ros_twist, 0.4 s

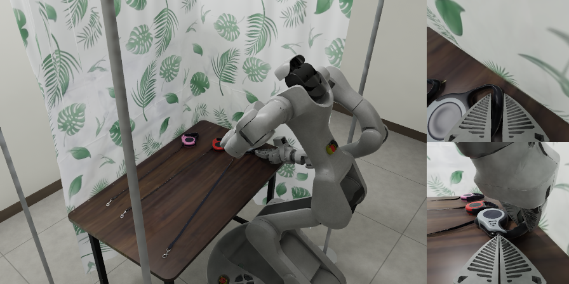R 290 -269 20, 92 -13 -38, -14 -99 0, 0. L 338 -343 27, 33 -42 -85, -78 -62 0, 22. Camera -562 1275 1283, 49 -66 -56, -81 -59 0

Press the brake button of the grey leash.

right_twist: {linear: {x: 0.018, y: -0.007, z: 0.000}, angular: {x: 0.00, y: 0.00, z: 0.00}}
right_gripper: {position: 0.000}
left_twist: {linear: {x: 0.002, y: 0.000, z: 0.000}, angular: {x: 0.00, y: 0.00, z: 0.00}}
left_gripper: {position: 0.000}
